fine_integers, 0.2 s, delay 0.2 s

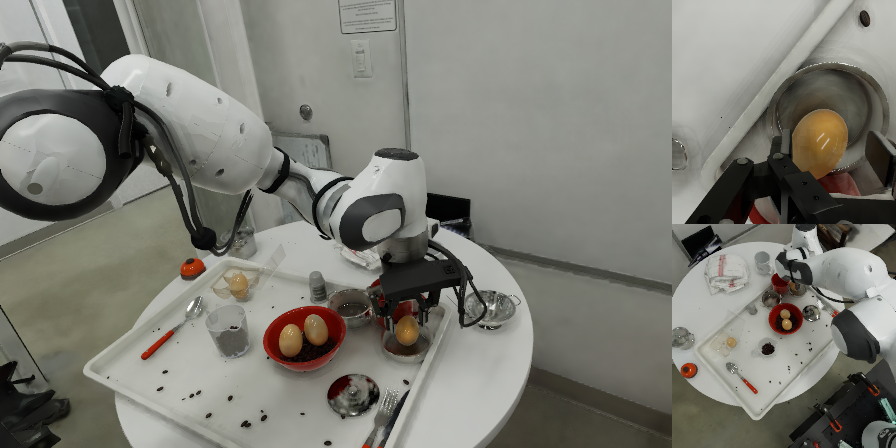R 704 -238 64, 1 0 -100, -67 74 0, 54. Camera 154 -534 620, 70 54 -46, 55 -82 -13
70432,-23777,6418,-11295,29242,38,5412

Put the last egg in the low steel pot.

69543,-18541,12162,-12572,28857,50,5388
